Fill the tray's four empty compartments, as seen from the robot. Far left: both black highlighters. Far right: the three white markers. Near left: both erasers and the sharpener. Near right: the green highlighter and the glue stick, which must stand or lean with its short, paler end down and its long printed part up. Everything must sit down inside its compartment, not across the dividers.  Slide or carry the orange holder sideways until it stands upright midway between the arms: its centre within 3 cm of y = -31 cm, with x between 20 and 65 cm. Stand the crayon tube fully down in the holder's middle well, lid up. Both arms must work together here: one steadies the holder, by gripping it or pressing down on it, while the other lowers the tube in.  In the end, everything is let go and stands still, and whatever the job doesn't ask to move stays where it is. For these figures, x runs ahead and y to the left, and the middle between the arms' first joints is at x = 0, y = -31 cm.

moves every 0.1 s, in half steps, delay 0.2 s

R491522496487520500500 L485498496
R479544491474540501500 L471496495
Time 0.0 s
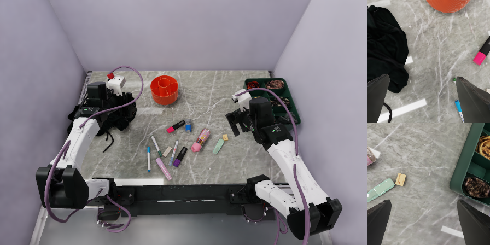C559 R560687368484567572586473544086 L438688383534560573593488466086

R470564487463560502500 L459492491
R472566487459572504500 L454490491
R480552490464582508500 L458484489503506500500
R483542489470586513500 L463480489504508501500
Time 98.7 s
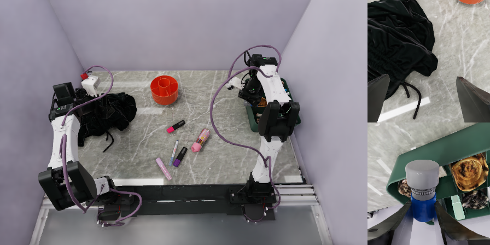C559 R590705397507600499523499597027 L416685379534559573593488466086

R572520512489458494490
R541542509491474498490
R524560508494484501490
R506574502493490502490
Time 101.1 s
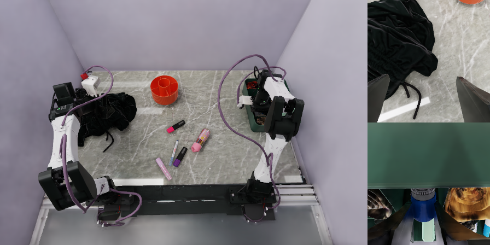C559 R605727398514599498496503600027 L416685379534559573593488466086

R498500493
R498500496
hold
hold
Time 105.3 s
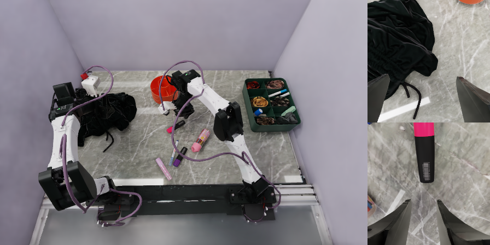C559 R499723385476594477442505581034 L416685379534559573593488466086

R488502499497496510500
R490502497496496509500
R492500497497496508500
R492500497497496508500
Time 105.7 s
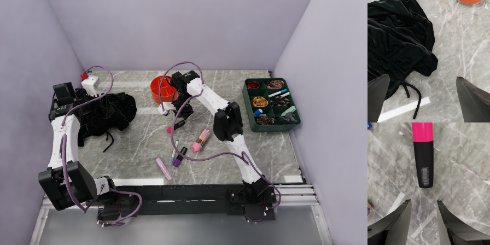C559 R499724385475594477442505581034 L416685379534559573593488466086

R494500498497498508500
R496500499
hold
hold
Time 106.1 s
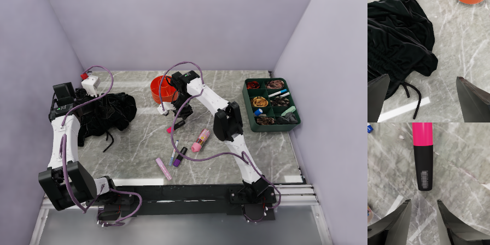C559 R497724385472593475440504580034 L416685379534559573593488466086

R503502502
R506502502
R504502501
hold
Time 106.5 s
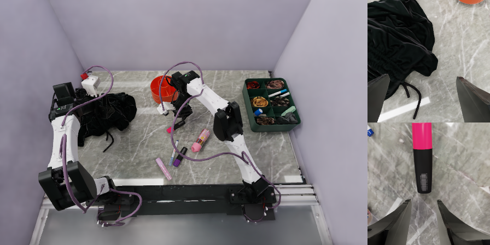C559 R497724384471592475440503580034 L416685379534559573593488466086

hold
R500496503
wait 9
R502518501503500500518
R503536500506500499518
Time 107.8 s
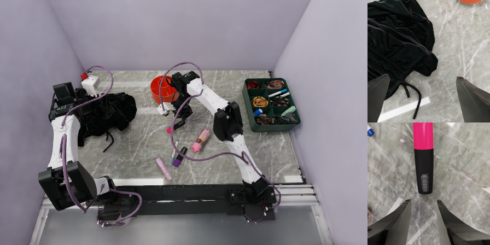C559 R497724384472592474440504580034 L416685379534559573593488466086

R503540500506500499513
R503532502507500500500
R496508515514500505500
R496504515514500505500
